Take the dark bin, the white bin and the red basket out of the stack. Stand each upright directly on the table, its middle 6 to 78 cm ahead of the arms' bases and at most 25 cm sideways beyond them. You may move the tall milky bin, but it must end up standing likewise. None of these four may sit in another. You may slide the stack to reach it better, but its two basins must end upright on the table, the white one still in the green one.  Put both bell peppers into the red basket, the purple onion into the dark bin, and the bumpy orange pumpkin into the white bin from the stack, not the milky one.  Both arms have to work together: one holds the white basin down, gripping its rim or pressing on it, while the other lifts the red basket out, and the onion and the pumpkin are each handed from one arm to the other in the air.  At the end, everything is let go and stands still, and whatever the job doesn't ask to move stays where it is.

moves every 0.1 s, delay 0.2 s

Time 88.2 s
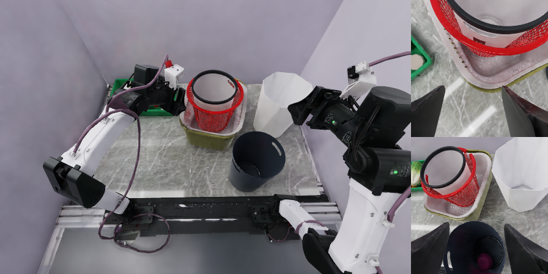C559 R569600336485531594597525507073 L473643376554557562577496437079

L472525514494496504500
L474529515493497504500
L469531520493496504500
L474528517493497503500
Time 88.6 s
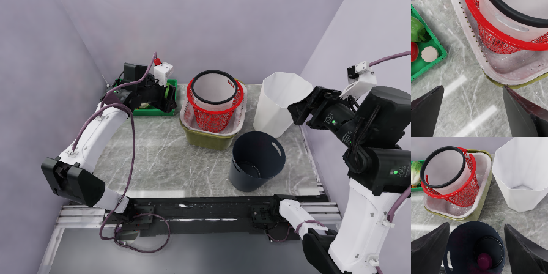C559 R569600336485531594597525507073 L463645381549558565581497442079

L474526517494497503508
L474524517494497502508
L469525521494496502506
L474521518495497502500
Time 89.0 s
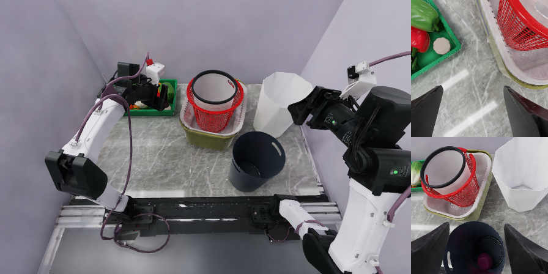C559 R569600336485531594597525507073 L454651386543562565585496447086

L474518520496497502500
L475513521498497501500
L471512525498496501500
L475510522498497501500
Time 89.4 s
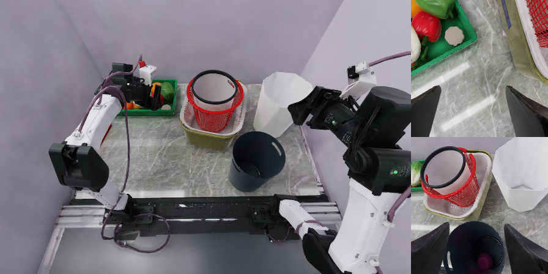C559 R569600336485531594597525507073 L444658391538566564588495453087

L474512523498497501500
L474512523498497501500
L469513526498496501500
L473512522498497501500
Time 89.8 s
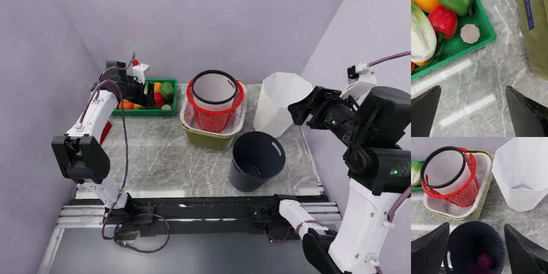C559 R569600336485531594597525507073 L435662397533568565591495458087

L473514521497497501500
L473514520497497501500
L469515524496496501500
L474514518496496500500
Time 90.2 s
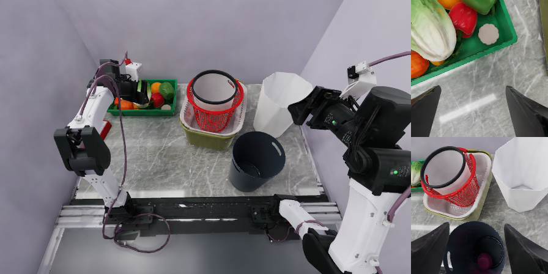C559 R569600336485531594597525507073 L426665403529569566593496464087

L472517517495496500500
L472518516495496500500
L467518521495495500500
L473517516495496500500
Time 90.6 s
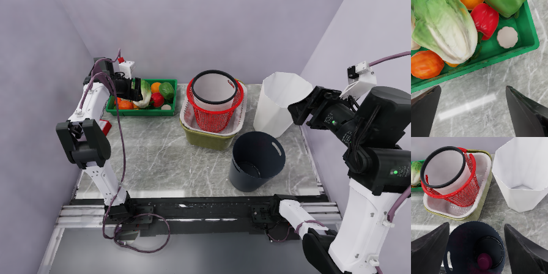C559 R569600336485531594597525507073 L416669409525571566595495469087

L472520514494496500500
L473520513494496500500
L470517516495495500500
L471518513494495500500
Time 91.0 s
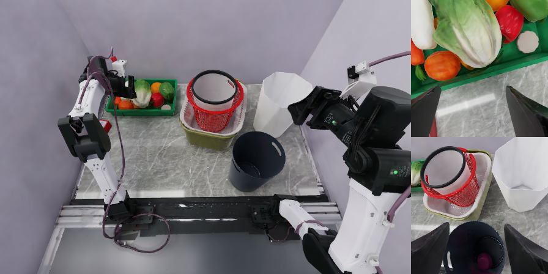C559 R569600336485531594597525507073 L406673416521572566597495475087

L475519509494496500500
L481517506494497500500
L486515504494497500500
L488513503495498500500
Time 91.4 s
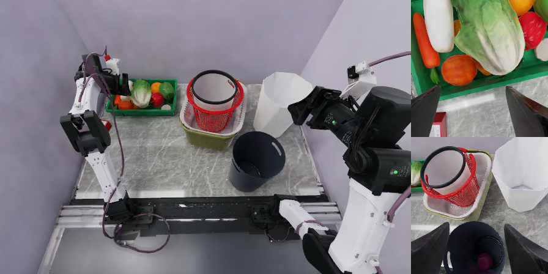C559 R569600336485531594597525507073 L397676421517573566598494481087

L489513502495498500500
L490513501495498500500
L490513502495498501500
L493512500496498501500
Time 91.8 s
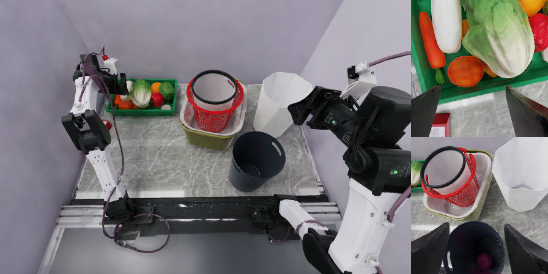C559 R569600336485531594597525507073 L394677423517574565598494482087

L493512500495498501500
L492512500495498501500
L492512500496498500500
L493513499496498500500
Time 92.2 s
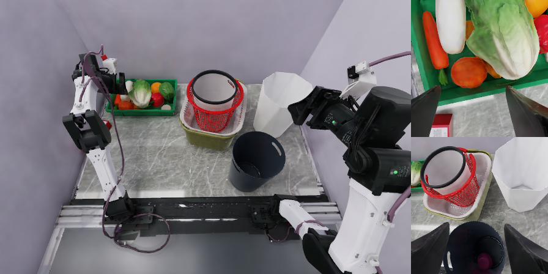C559 R569600336485531594597525507073 L393677424516574565598494483087

L496512497495498500500
L498512497496499500500
L499512498496499500500
L499511498496499500500
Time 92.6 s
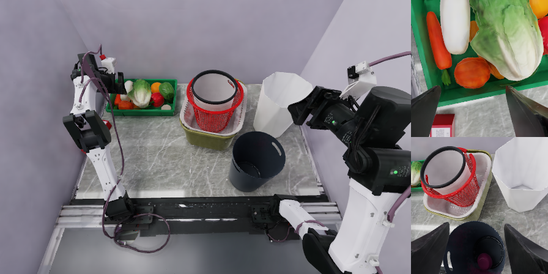C559 R569600336485531594597525507073 L391678424515575565598494484087

L499511498496499500500
L499509498497499500500
L499503499
L500497500
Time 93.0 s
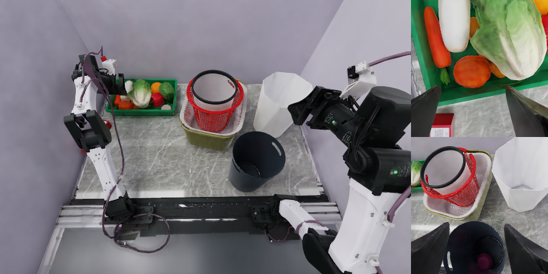C559 R569600336485531594597525507073 L391681423515577562599493485087

L500496501
L500496501
L501496501
L501496501
L501496501
L500496501
L500496501
L500496501
L501497500
L500498500
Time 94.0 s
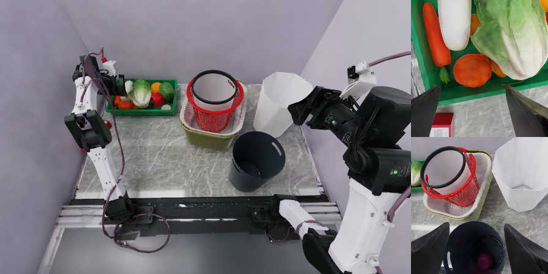C559 R569600336485531594597525507073 L391681423515577562599493485087

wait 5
L501502501501503500500
L501505503501505499500
L501513507503510498500
L501521510504515497500
L500531513504519496500
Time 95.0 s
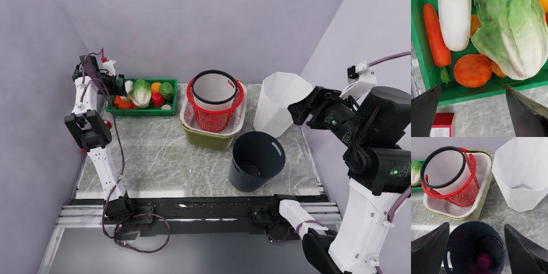C559 R569600336485531594597525507073 L391681423516577562598493483087

L500540515504520495500
L502547513502517495500
L506545507500514495500
L507533506500510497500
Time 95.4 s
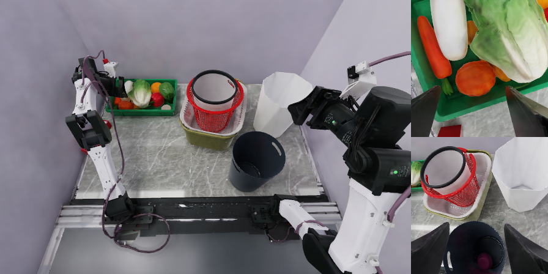C559 R569600336485531594597525507073 L390687426525574562595491471087

L506526506501507497500
L505524505501505498500
L505525505500504498500
L506529503498504497500
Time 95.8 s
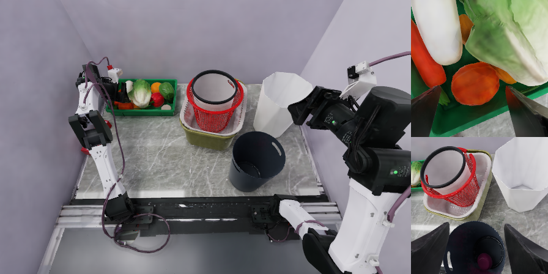C559 R569600336485531594597525507073 L391694427531574559593489465087

L506533500497504497500
L506534499496503497500
L506531499497503497500
L506531499497503497500
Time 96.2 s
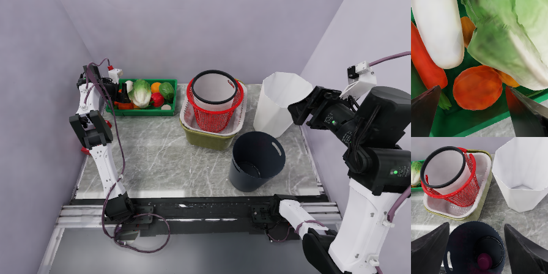C559 R569600336485531594597525507073 L390696428531574559593489464087

L505531498496503497500
L506529498496503497500
L506527498496503497500
L505524498497503497500
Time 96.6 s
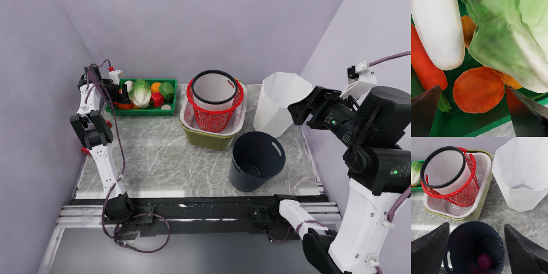C559 R569600336485531594597525507073 L390698428531574559593489464087

L505520498498503497500
L505518499498503497500
L505518499498503498500
L504515498498502498500
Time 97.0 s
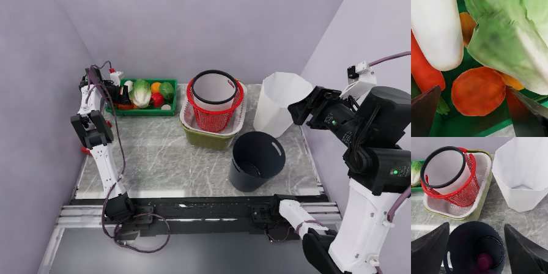C559 R569600336485531594597525507073 L391701428533575558592488464087

L502508499
hold
hold
hold
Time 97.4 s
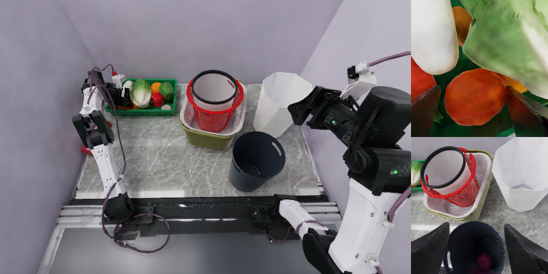C559 R569600336485531594597525507073 L392705427535575556592485462087

L500499500500500500460
L500499499500500500460
L500498499500500500460
L500499500500500500460
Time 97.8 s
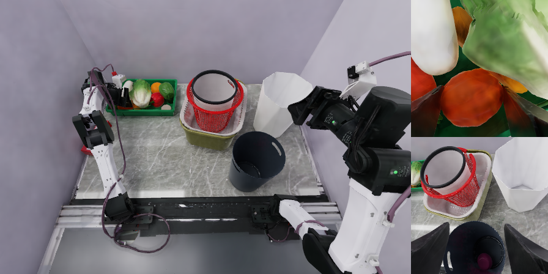C559 R569600336485531594597525507073 L392705427535575556591485462076

L500498500500500500460
L500498500500500500460
L498493500501500500490
L496488501502500501490
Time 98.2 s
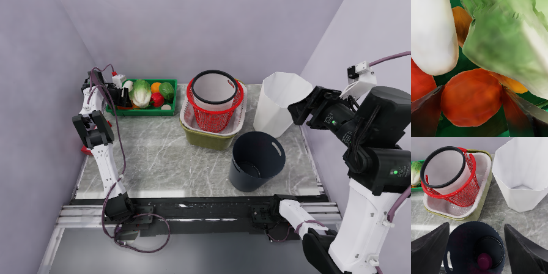C559 R569600336485531594597525507073 L392705427535575556591485462075

L492474502505500501490
L488460503508500502490
L487446503510500502490
L485432504513499503490
L486424504514499504490
L494416502515500504490
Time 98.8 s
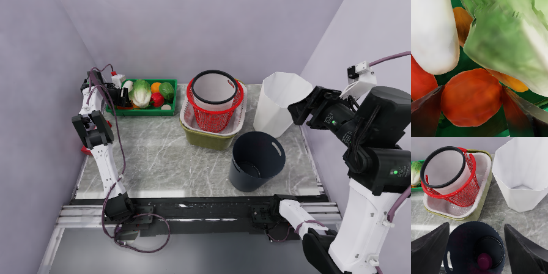C559 R569600336485531594597525507073 L390703428535574557591486461075

L498426502513501503490
L504426501513501503490
L507431500512501503490
L516432498511501502490
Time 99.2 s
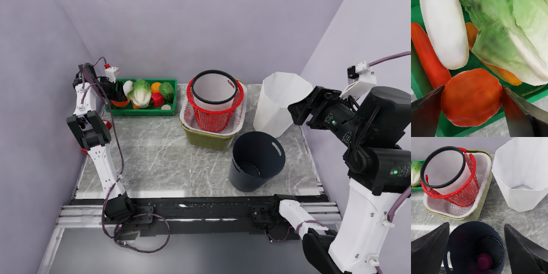C559 R569600336485531594597525507073 L389689429534569564591492460075

L523431497511502502490
L532433496511503501490
L530446498509503501490
R497500503500499501500 L532451497508502500490
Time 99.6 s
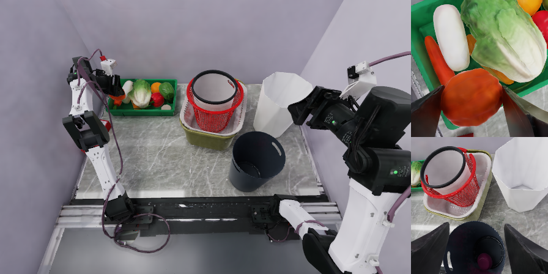C559 R569600336485531594597525507073 L390678428533566568591496459075

R494499506500497502500 L532452497509502500490
R490499508500496503500 L534451495509501499490
R492499509500497503500 L528451496510501500490
R485500514499494505500 L529445496512501500490
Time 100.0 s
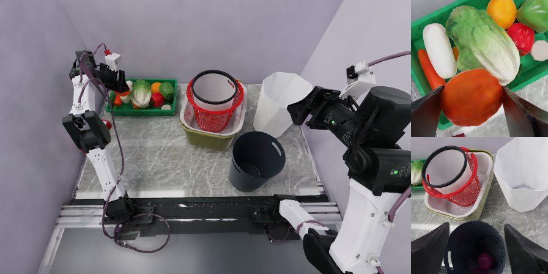C559 R568600336484531594596525508073 L400670427536563568589497455075

R480500519497492507500 L530444494512501500490
R474500523497489509500 L533445492512501500490
R477500520497490508500 L528451494511501500490
R474498518498489509506 L529451492511501500490
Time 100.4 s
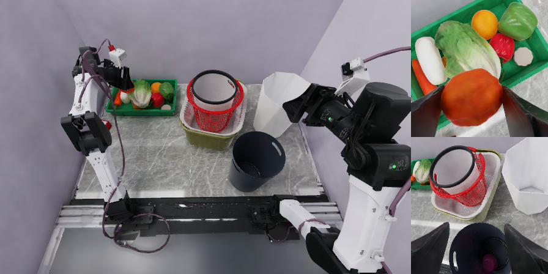C559 R563600340476532592594530515073 L410661424539559571588499452075

R470496514498488509506 L529451490511500500490
R463495515498486511505 L532451486511500499490
R470495512499488509500 L526454489510500500490
R470494512499489509500 L526452487511500500490
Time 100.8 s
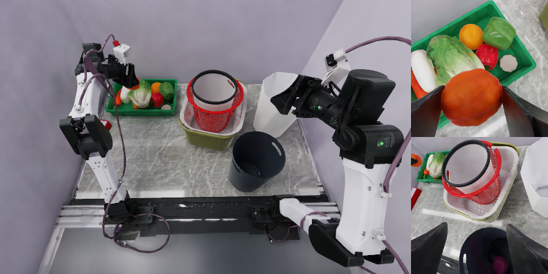C559 R555602346464534587590537523079 L419653421543555572586501448075

R468495512498488510500 L525453486512499499490
R462495511497486511500 L528455482511499499490
R469496509497488509500 L524458485510499499490
R468497508496488509506 L524454485512499499490
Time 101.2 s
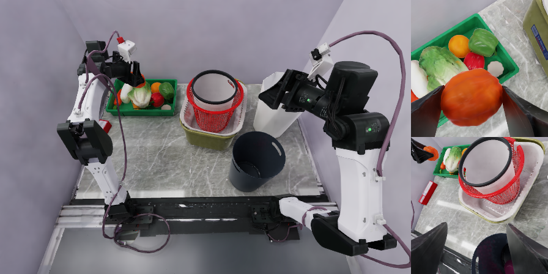C559 R546602350452533581584545531079 L428646416546551573584502445075

R466496506496487509506 L523456482512499498490
R460495505496485510500 L526458477511499498490
R467494504498488508500 L522460482511499498490
R467493502497488509500 L522458481512499498490
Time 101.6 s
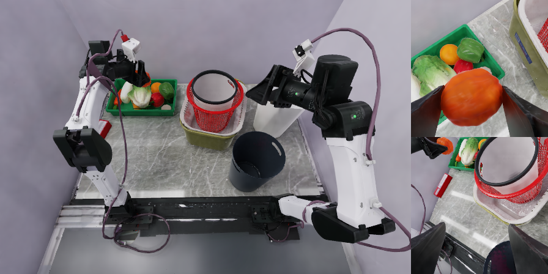C559 R537604353441535573576553537084 L436639410549546574582504443075

R466492500497488509500 L521460479512499497490
R460493500496486510500 L524462474511499497490
R467494500497488508500 L520464479510499497490
R467494499496488508505 L520462478511499497490
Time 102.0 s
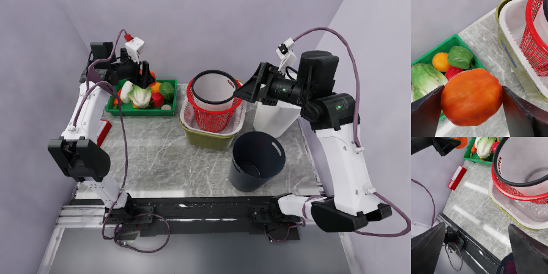C559 R527605354431534564568559542084 L444633403553540574580506440075

R466493496496488508505 L519463476511499496490
R460493494495486509500 L521467470511500495490
R467493495496488508500 L517469476510500496490
R468492494496488508500 L516466474511500495490
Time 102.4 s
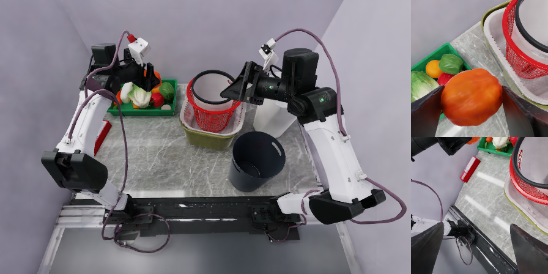C559 R516607353422534553560566545088 L452627395557535574577507437075

R468491492495488508500 L516466473512500494490
R461492489494485509500 L520470467511500494490
R468492491495488508500 L516472474510500494490
R469493490495488507500 L514468473511500494490
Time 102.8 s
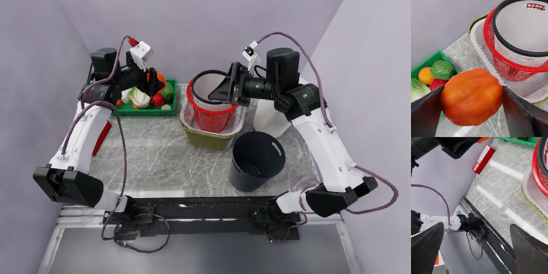C559 R506609352416534542552572546088 L458623385562529573575508434075

R469492487495488507500 L512471472511500493490
R464493484494485508500 L515476465510501492490
R470493487495488507500 L513476471509500493490
R476493489496490506500 L511473470510500492490
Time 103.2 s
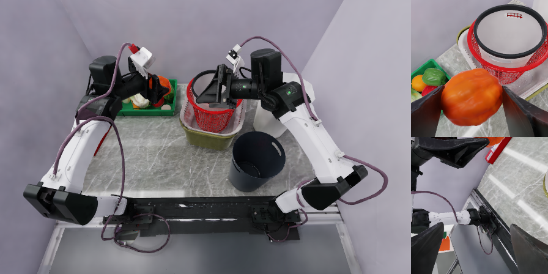C559 R498611350411533531545577546088 L463619377566522572572509431075

R480491490497491506500 L509474469510500491490
R479490488497490506500 L511480464509501491490
R483491490498492505500 L508481471508500492490
R488491494499494504500 L506479474509500491490
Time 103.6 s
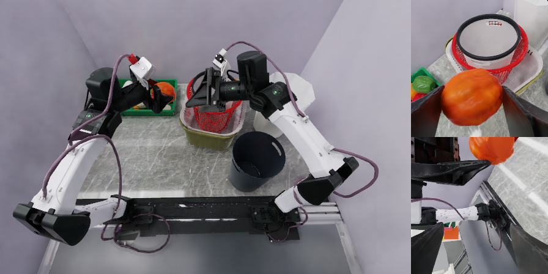C559 R490613347407531520537581545088 L468616363571514569568509427075

R494489496500496504500 L504481479508499492490
R497488497501497504500 L503487481506499492490
R497489497501497503500 L503485482506499492490
R497490497501497503500 L501485486506498493490
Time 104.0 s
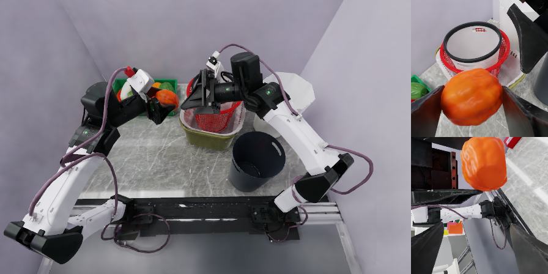C559 R487614346406531517535583544088 L471614355575507566565510425075

R497490497501497502500 L500485489505498493490
R497490497501497502500 L500486492504498494490
R497492497501497502500 L499488494504497494490
R499496497 L500489494504497495490
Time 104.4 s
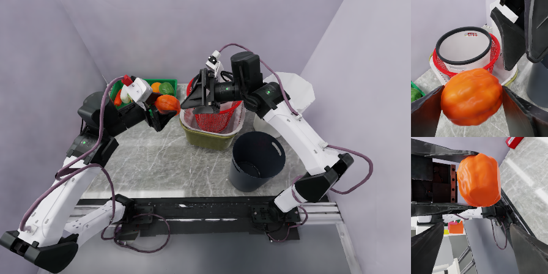C559 R487612346406530516534583545088 L472613349577502564563510423075

R500499498 L499489494504497495490
L499488495504497494490
L497488498503497495490
L497489501502496495490
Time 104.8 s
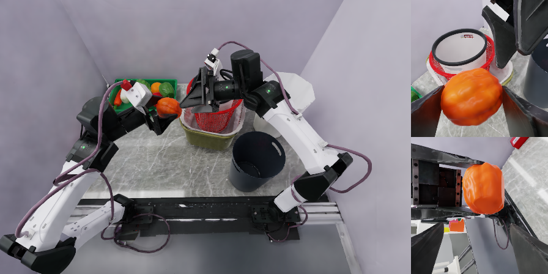C559 R486611345405528514531583546088 L473613346578500562562511422075

L497489502502496496490
L497489503502496496490
L497489503502496496490
L497489503502496496490
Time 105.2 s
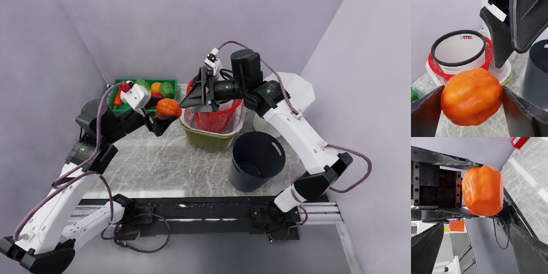C559 R486611345405528514531583546088 L473613345578499562562510422075

L498490502502497497490
L498492501502498498490
L499494501
L499495500
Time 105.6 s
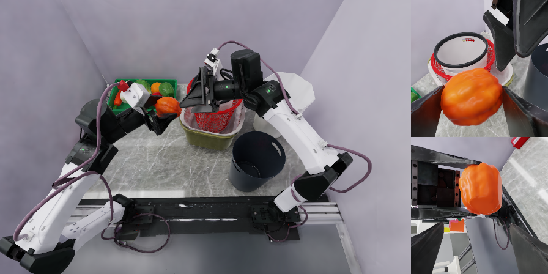C559 R486611345405528514531583546088 L472611346577497564564509424075

L500497500
L500498499
L500498499
L500498499
